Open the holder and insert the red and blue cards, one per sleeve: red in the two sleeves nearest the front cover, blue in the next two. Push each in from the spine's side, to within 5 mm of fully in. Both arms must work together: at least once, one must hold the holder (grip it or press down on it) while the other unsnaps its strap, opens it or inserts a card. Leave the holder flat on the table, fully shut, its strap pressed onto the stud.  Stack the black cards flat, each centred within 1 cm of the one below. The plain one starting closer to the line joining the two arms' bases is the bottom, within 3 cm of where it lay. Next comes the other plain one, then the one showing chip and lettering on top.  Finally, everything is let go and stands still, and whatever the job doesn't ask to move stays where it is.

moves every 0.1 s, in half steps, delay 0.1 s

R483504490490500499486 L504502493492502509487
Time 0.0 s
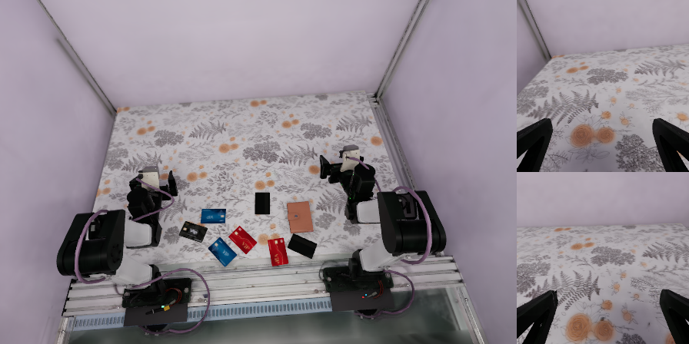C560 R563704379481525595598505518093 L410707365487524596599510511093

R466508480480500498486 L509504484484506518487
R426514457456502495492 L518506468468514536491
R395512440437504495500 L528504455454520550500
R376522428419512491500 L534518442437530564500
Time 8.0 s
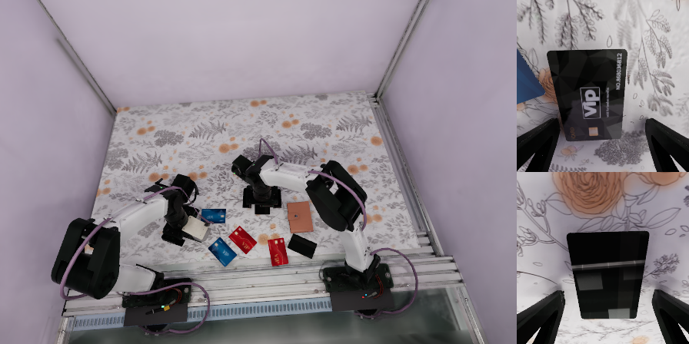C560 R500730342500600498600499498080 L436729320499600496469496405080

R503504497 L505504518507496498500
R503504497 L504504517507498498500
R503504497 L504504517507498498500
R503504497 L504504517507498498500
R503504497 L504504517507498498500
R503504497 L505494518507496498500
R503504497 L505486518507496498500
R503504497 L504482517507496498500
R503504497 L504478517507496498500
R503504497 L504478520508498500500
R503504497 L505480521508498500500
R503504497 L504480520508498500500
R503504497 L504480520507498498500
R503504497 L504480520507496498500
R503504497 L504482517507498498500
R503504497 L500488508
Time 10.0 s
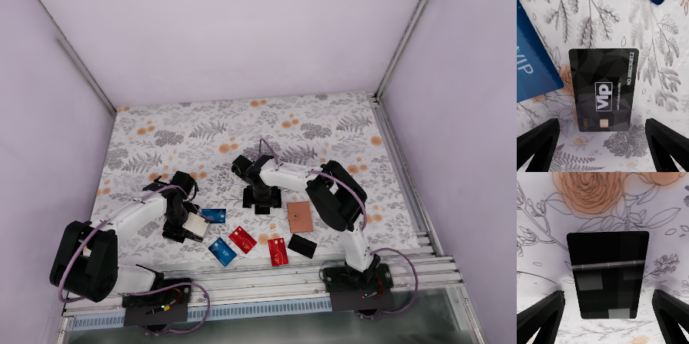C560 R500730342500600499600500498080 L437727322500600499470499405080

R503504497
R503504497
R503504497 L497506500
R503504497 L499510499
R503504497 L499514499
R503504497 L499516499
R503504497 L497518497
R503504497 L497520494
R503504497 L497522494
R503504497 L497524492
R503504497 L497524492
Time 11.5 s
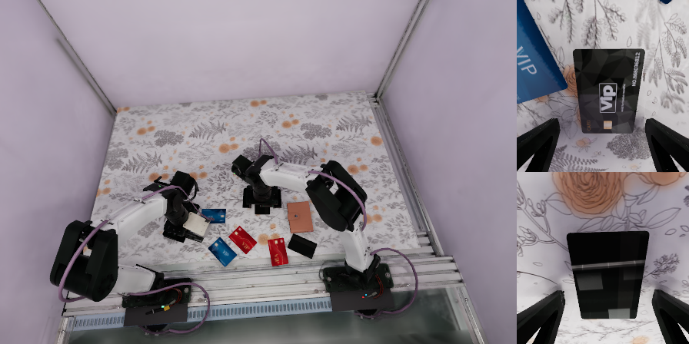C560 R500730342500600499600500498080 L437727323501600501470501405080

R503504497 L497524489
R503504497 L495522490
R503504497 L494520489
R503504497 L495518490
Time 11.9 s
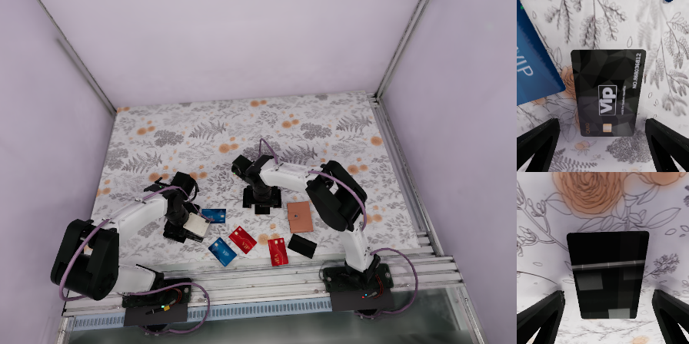C560 R500730342500600499600500498080 L437729323501600500470500405080

R503504497 L498510496
R503504497 L499506499
R503504497 L499506499
R503504497 L499506499
R503504497 L499506499
R503504497 L499506499
R503504497 L499506499
R503504497 L499506499
R503504497 L499506499
R503504497 L499506499
R503504497 L499506499
R503506497500500500460 L499506499500500500460
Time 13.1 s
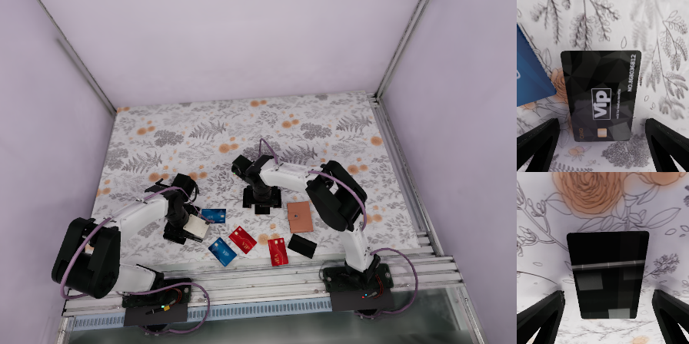C560 R500730342500600499600500498080 L437730322500600499470499405080

R503506497500500500460 L499506499500498500460
R504506496500500497472 L498506496499500501473
R504506496500498497486 L497506494499500501487
R504506496500498497486 L497506494499500501487
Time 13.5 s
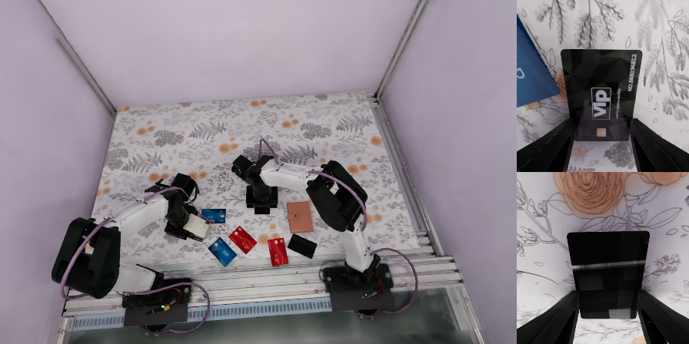C560 R500730342500600499600500498053 L437730322500600500470500405053

R504506496500498497486 L497504494499498501487
R504504496 L497504494
R504502496 L497500494
R504492496 L497492494
R504482496 L497482494
R504472496 L497470494
R503460497 L498460496
R501462499 L499460499
R500462500 L502462507
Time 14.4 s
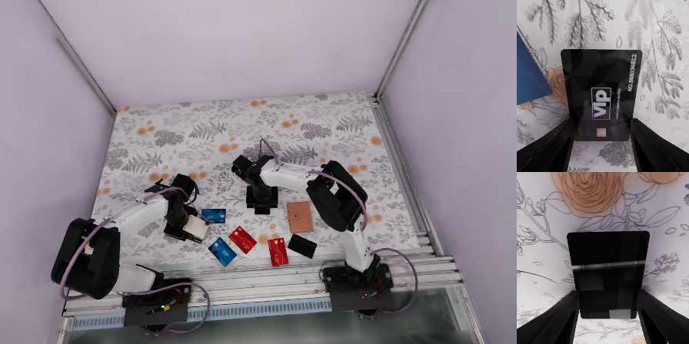C560 R500730342501600498600499498053 L436729321500600498470498405053

R497464503 L504466514
R493464505 L504470514
R493464505 L505470515
R492464506 L505472515507500498490
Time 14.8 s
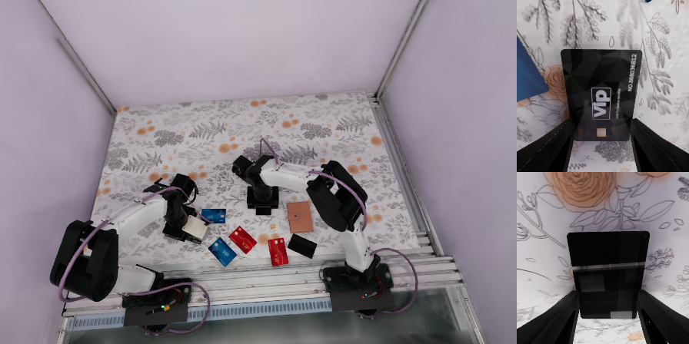C560 R501729341502600497600498498053 L436728320499600497470497405053

R492468506 L504474514507500498490
R492472506504498504490 L502484507
R496480504 L500494500
R497488503
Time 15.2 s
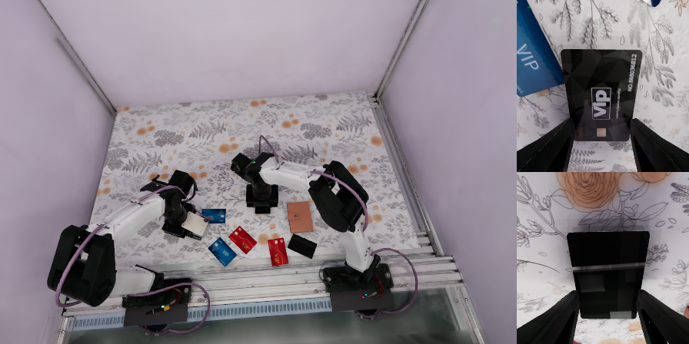C560 R500727342501600497600499498053 L437725322500600500470500405053

R500498503
hold
R500504503
R500504503
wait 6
R507494495500496500490 L503494503
R512484489500492500490 L507488501
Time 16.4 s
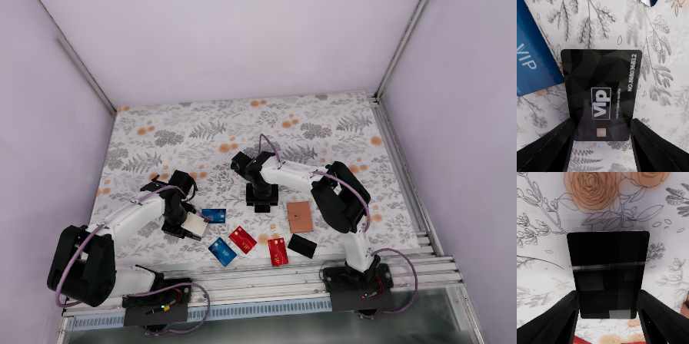C560 R500725342501600499600499498053 L437724322500600500470500405053

R539464463500470500490 L530466497
R568444437500450500490 L552450490497502500490
R597434407500426497490 L577436484496504502490
R611432393500410497490 L588432477494502503490
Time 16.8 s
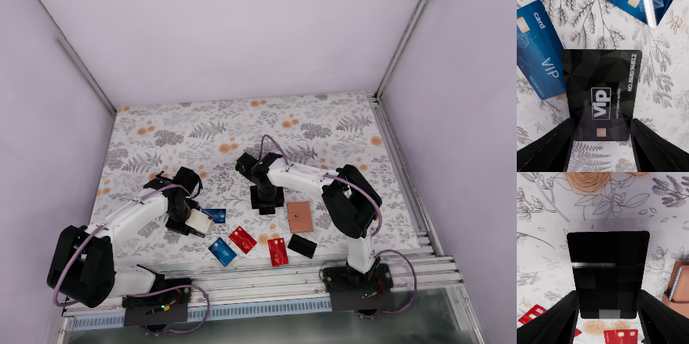C560 R505720337499600500599501512053 L443719324501600503468503405053

R620456382498400496490 L568452473492498503490
R630478378497394492490 L542472471489494506490
R631504376495392490490 L509492476489490506490
R630520378495392490490 L496500480489492506490
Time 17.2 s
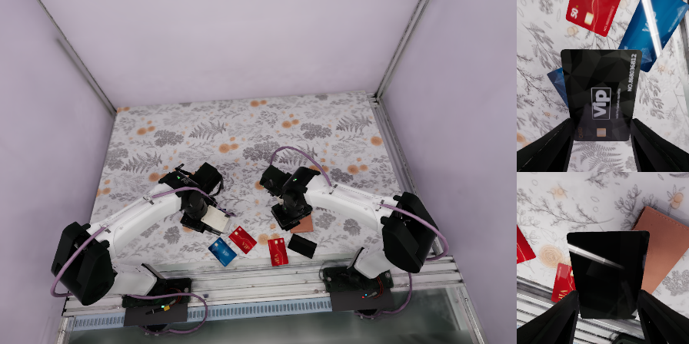C560 R523710321497600502584501554053 L455710322502600503465504407053

R611534396495406490490 L494502486493494505490
R592540413495420490490 L494502489494498503490
R556540448492446490490 L497502492
R532540467492468490490 L497502492
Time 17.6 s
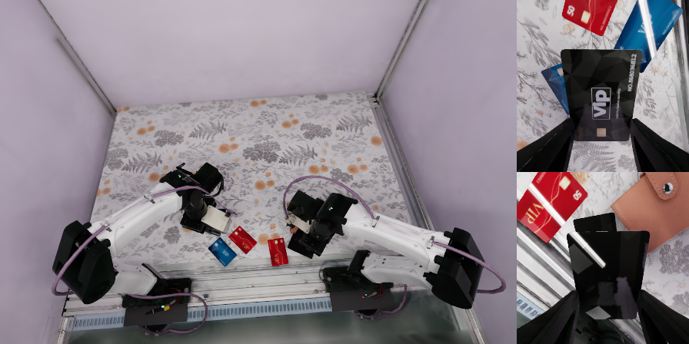C560 R539712305497600503553499585053 L455710321500600501468501405053

R516530485492484490490 L498502493
R509524490493492493490 L498502496
R504518493496496496490
R503516494496498496490
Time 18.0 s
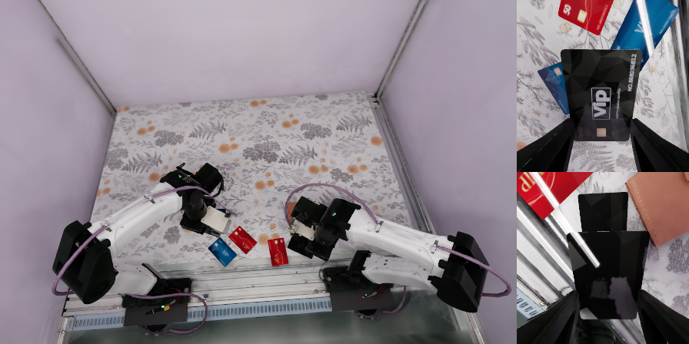C560 R542715303500600501544499590053 L454710321500600500468500405053

R503516494496500496490
R503516494496500496490
R503514494496500496490
R501510496
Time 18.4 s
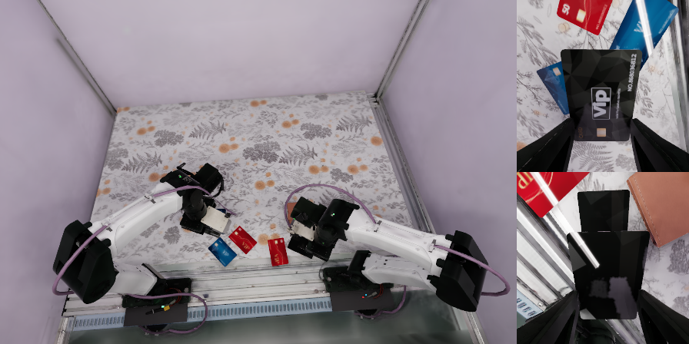C560 R542716303501600501544499590053 L454710321499600500468499405053

R498504496
hold
hold
hold
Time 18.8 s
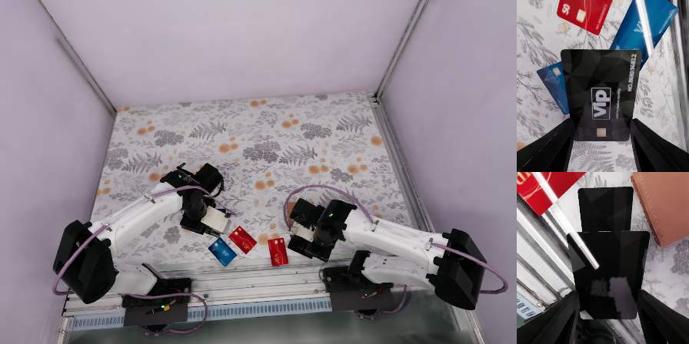C560 R542717303502600500543499590053 L454710321499600500468499405053

hold
R485516505
R471528511499500501490
R468530511
R465530514
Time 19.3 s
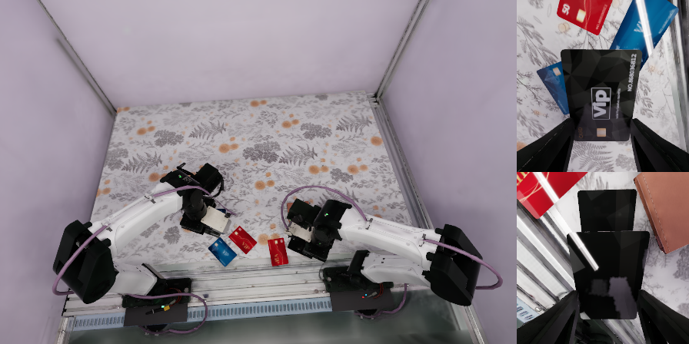C560 R541719303504600499542500591053 L454710321499600500468499405053

R467526516503502506490
R469526513
R478520510
R483516506
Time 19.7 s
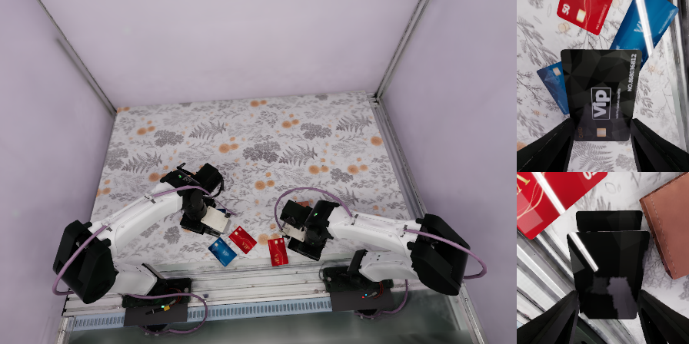C560 R537724305504600499541500591053 L454710321499600500468499405053

R487514505502504504490
R492514503
R493514502
R493512502
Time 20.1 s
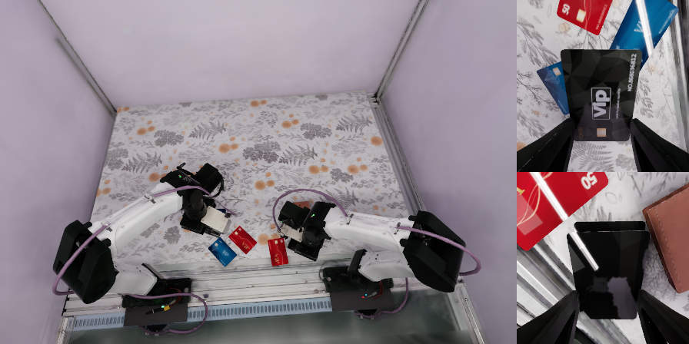C560 R536726305503600499542499591053 L454710321499600500468499405053

R494510500
R496508502
R496506502
R496506502
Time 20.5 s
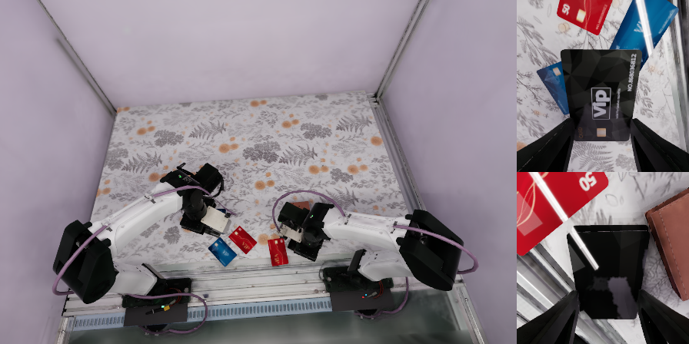C560 R536728306502600500542499591053 L454710321500600500468499405053

R497506500
R499506499
R499504499
hold
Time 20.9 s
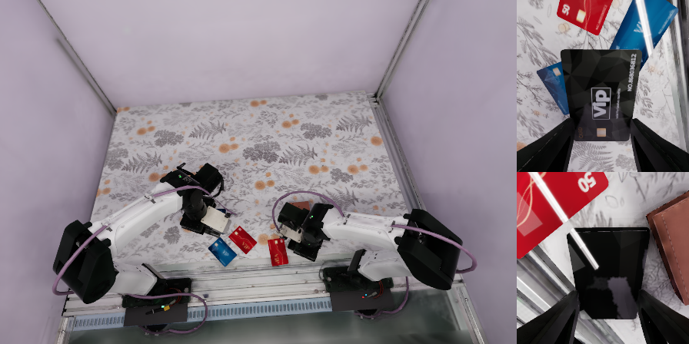C560 R535729306502600500542499591053 L454710321500600500468499405053

hold
hold
R499502499499502501514
R499502499500502500514
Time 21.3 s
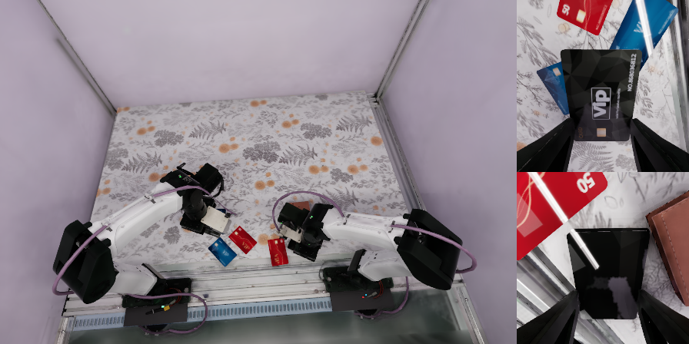C560 R535729306502600500542499591053 L454710321500600500468499405053

R499500499500500500512
hold
hold
hold
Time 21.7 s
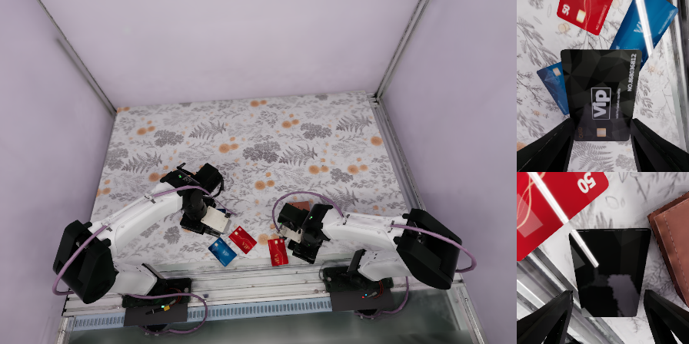C560 R535729305502600500543499590065 L454710321500600500468499405053

R500498500
R499496501
R499480501
R500466500
R499448501
R496432504
R499438504
R506452503500502500500
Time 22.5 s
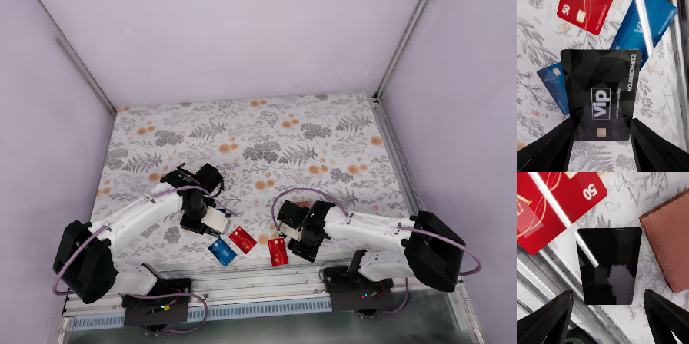C560 R534724306501600500543499590065 L454710321500600500468499405053

R531464520506516497500 L510500498
R550468543514528496500 L521498498
R578460581528550496500 L563494493500502500490
R603454607539562495500 L602488492501504499490
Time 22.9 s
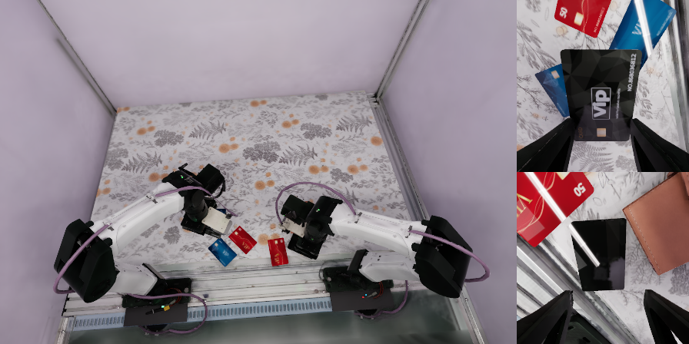C560 R538719308501600502550498587065 L456711320499600499466498406053

R622454622546570494500 L634482492
R629456625549572493500 L644482490501498499490
R631462624549568496500 L649486487500496500490
R625466630552564499500 L652490484499496501490
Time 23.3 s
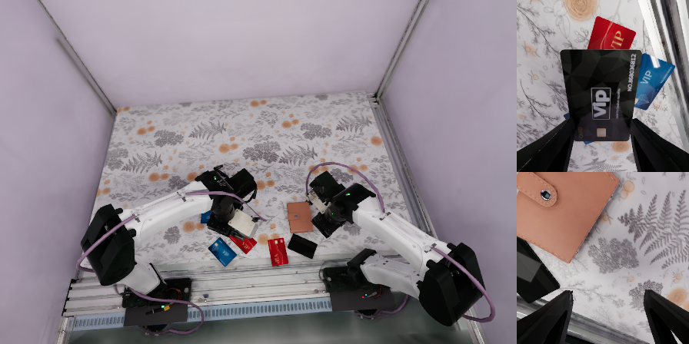C560 R554714325505598519580485558065 L477709319500600500459500409053

R626476638558564504500 L649500481
R629484647563564508500 L642506480499496501490
R628492651564562512500 L634512481
R624494655566558517500 L634516481499496504490
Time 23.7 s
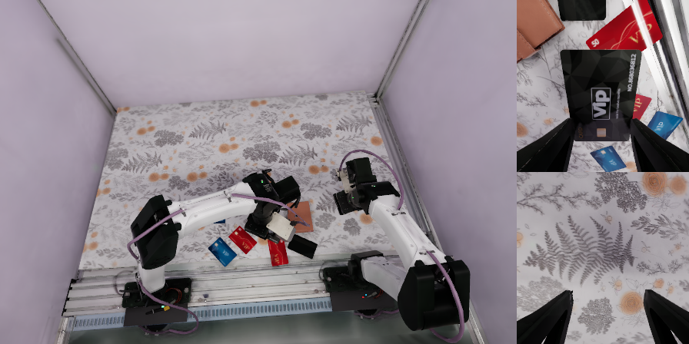C560 R572712340512593535595479523065 L501710317500600500457500410053

R614490657569552522500 L603522485
R611482657573552526500 L569528487499496504490
R590474636566542522500 L521526489497496506490
R569468614560532517500 L503516494499496504490
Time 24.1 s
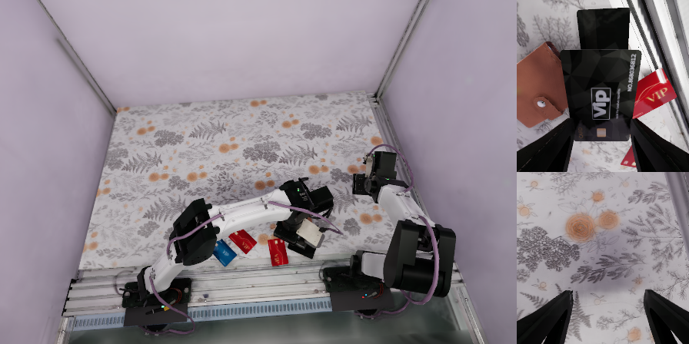C560 R592717359518584552598489483065 L521716314500600500455500411053

R541458580546518509500
R525456558536510503500
R516460539524506500500
R515468528518504498500
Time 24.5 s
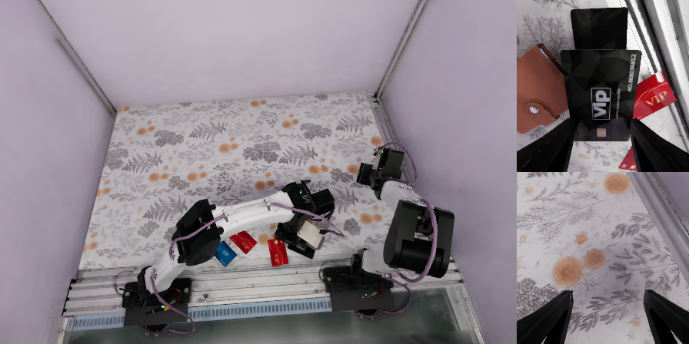C560 R597717368519576562596498473065 L521717313498600499455498411053

R515472522515504498500
R514474521514504496500
R514478518511502497500
R511482512507502498500
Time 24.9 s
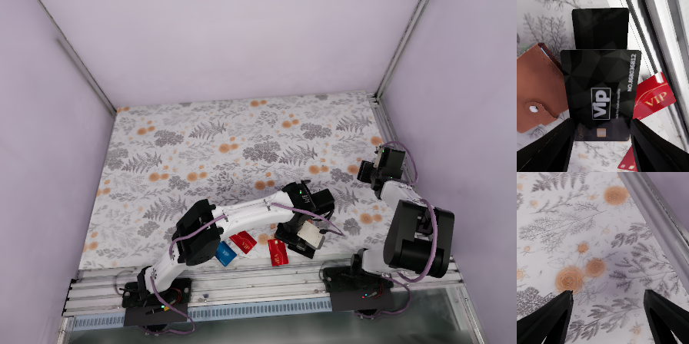C560 R598715370520573565596499472065 L521717313498600499456498410053

R509488508
R503490506
R500492506
R502494504
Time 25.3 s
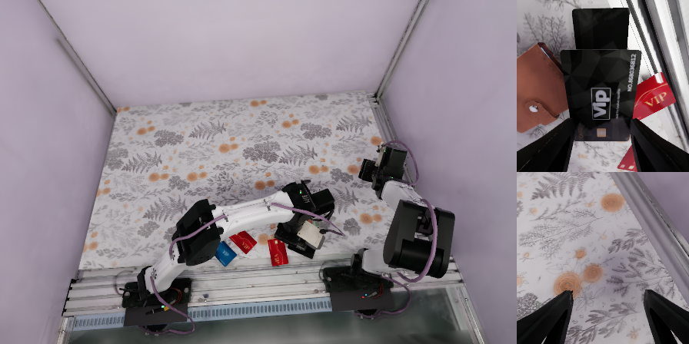C560 R599714371521572567596499471065 L521717313498600499457498410053

hold
hold
hold
hold
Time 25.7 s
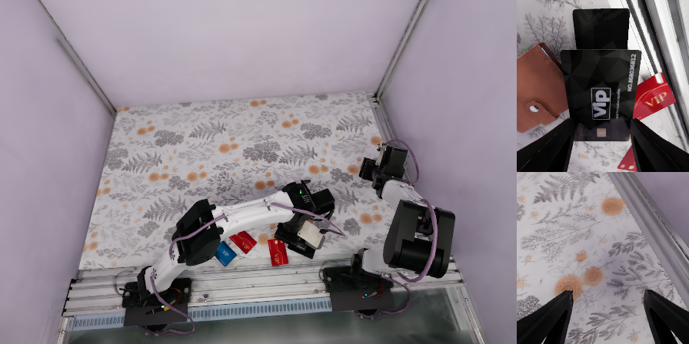C560 R599713372521571567596500471065 L521717313499600499457499410052

L517512491500492500490
L530522482500486500490
L529524480500486500490
L523530478499490501490
L519528479500494500490
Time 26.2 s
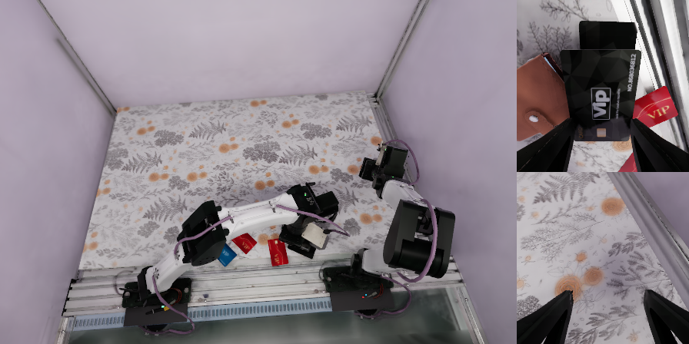C560 R599713372521571567596500471065 L524720312498600499461498408052

L522524488
L521520492
L518518495
L517516496
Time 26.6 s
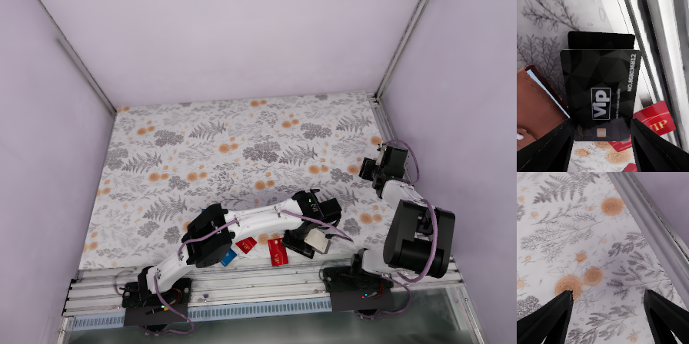C560 R599713372521571567596500471065 L526724310496600499463497407052

L514516496
L511518497
L507520495
L504518496
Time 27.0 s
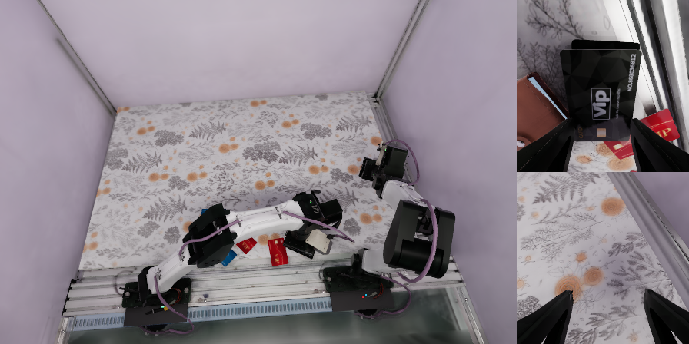C560 R599713372521571567596500471065 L527725310498600499464499407052

L501520496
L498522493
L495524493
L494524492
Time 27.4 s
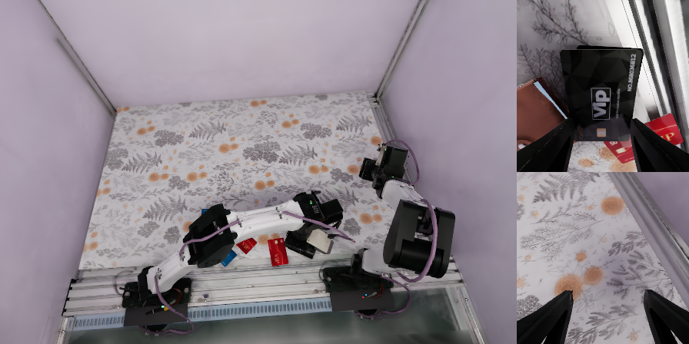C560 R599713372521571567596500471065 L528725311500600500464500407052

L494524492
L494522492
L494520492
L494518492
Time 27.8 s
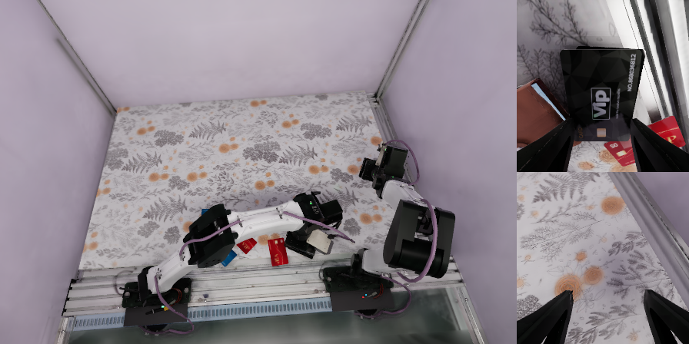C560 R599713372521571567596500471065 L528726311500600500464500407052

L494518492
L494518492
L494516495
L494512497
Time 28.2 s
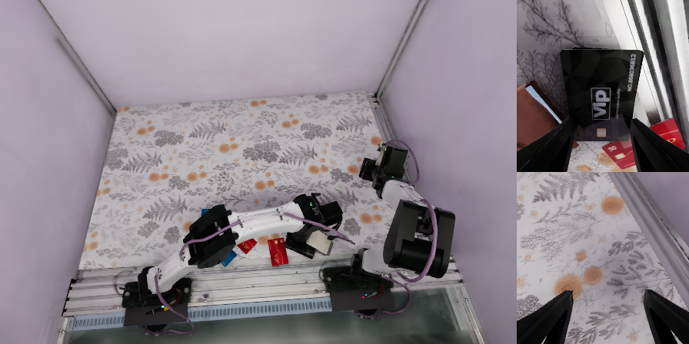C560 R599713372521571567596500471065 L528728310499600499463499407052

L499504501
hold
hold
hold
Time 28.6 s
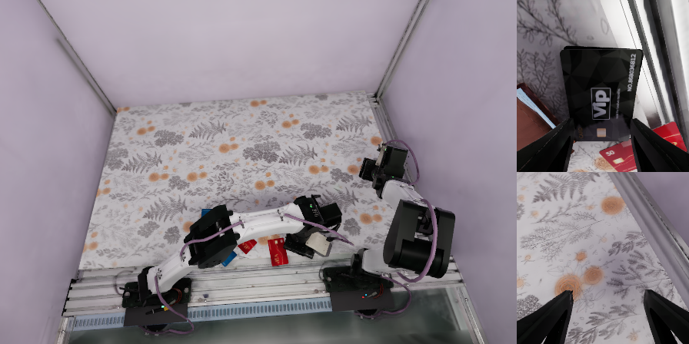C560 R599713372521571567596500471065 L528729309498600499463499407052

hold
R500500500500500500527 L500498500500500500514
R500500500500500500527 L500498500500500500513
R500500500500500500517 L500498500500500500511
hold
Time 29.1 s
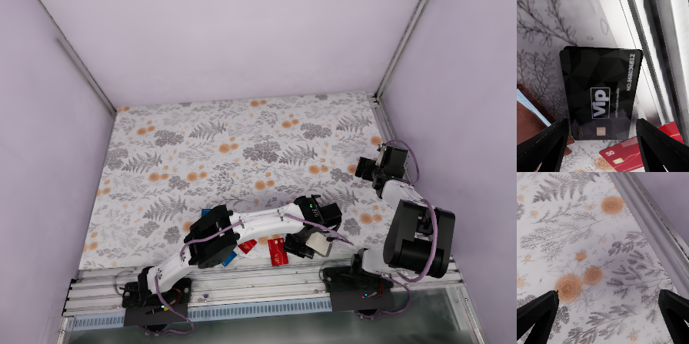C560 R599713372521571567596500471091 L528729309498600499463499407064

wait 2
L500496500
L500496500
L500484500
L500474500
L501454501
L503438503
L500436503
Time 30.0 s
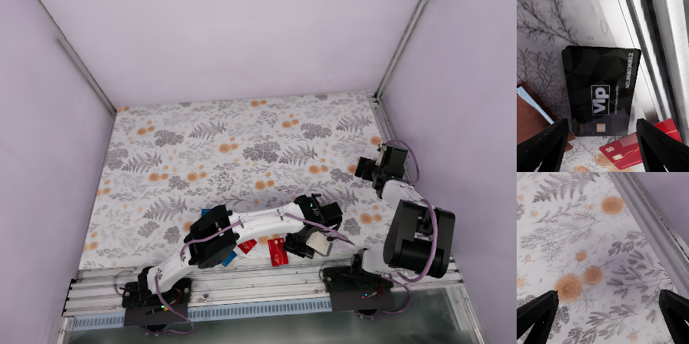C560 R599713372521571567596500471092 L528727310499600499463499407064

L493442502
R494500497 L465450509501488496500
R490500493503498500500 L447450520502478489500
R460496472506494500500 L413436537503462476500
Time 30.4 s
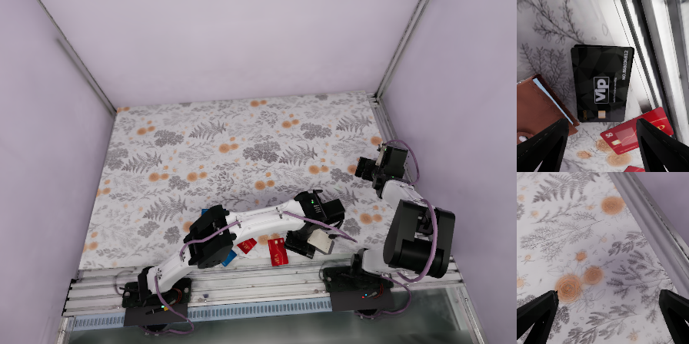C560 R599713372521571567596500471092 L526723309497600499464497407064

R432494449510490498500 L401414561508448461500
R394490420515486498500 L395402580512438448500
R371484407520482499500 L396404584514432443500
R369486400520486499500 L395426583513432441500
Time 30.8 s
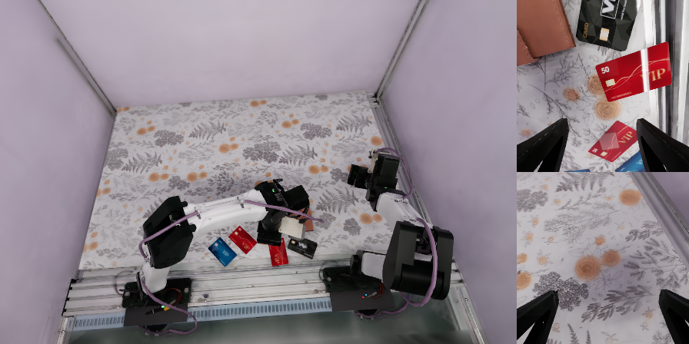C560 R588712364515568572598500479092 L505715316505600501489501401064

R376498393517490499500 L392446580511432443500
R384520390511494499500 L393470579512434446500
R394538385507498498500 L396482579512438448500
R407554386506504497500 L405486575513442450500
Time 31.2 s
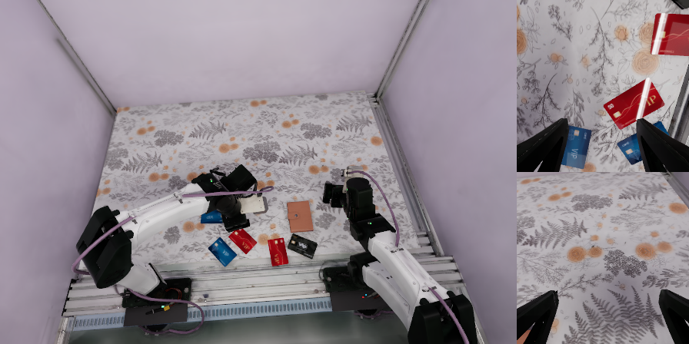C560 R562706350499556583600502499092 L482710327523597511527505404064

R420560389508510494500 L407488575515446451500
R434562397512516492500 L431484564515458457500
R443554408521522495500 L453480555515468462500
R463540434527526500500 L489476536514486472500
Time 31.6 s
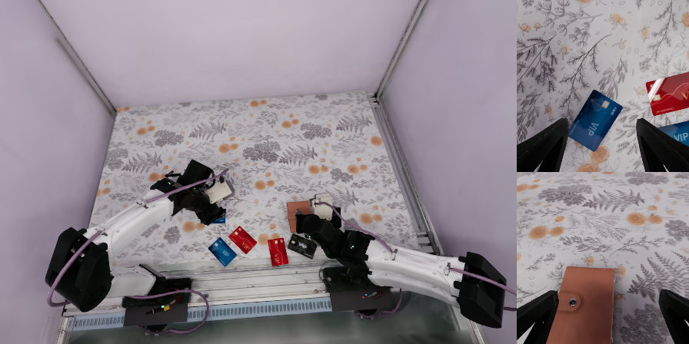C560 R539715331487558580599499516092 L463712335533592523556500417064

R465516458533524511500 L508476524512496478500
R484496488532524524500 L516478515512502484500
R499488504527520524500 L515480513511502485500
R510484509521516519500 L512480511509500487500
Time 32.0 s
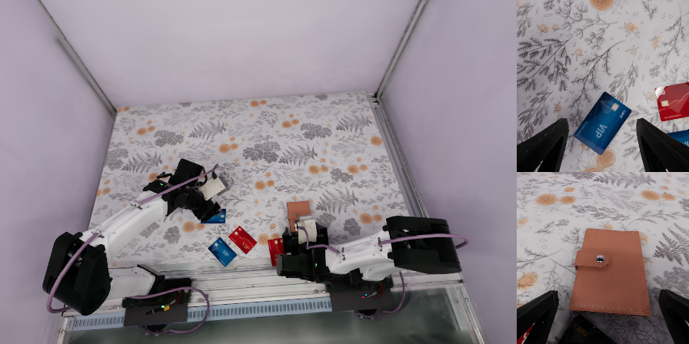C560 R532724322494554584599492512092 L462711338537589526559499420064

R509482511518510513500 L509480511509500490500
R510484509516506506500 L508482510508500491500
R512484508516504503500 L505488507505500494500
R512484508516504501500 L503498503
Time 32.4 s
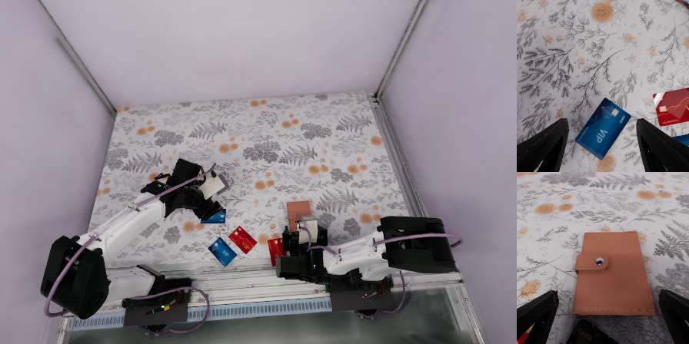C560 R531723322494552585600499508092 L463709339541587529559499419064

R515486508516504501500
R513488506514502499500
R512492505511502497500
R513496504507502495500
